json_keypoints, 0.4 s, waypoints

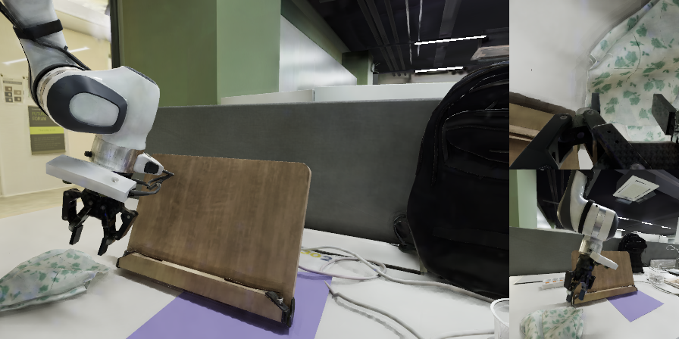R 441 217 84, -14 31 -94, -40 85 34, 55. Camera 87 -332 315, 88 45 -13, 46 -89 2
{"arm": {"points": [457.9, 179.6, 196.8, 455.8, 184.7, 71.2, 425.4, 248.5, 96.8]}}

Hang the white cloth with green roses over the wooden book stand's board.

{"arm": {"points": [466.8, 175.9, 133.9, 463.8, 181.5, 8.3, 434.1, 245.6, 34.4]}}
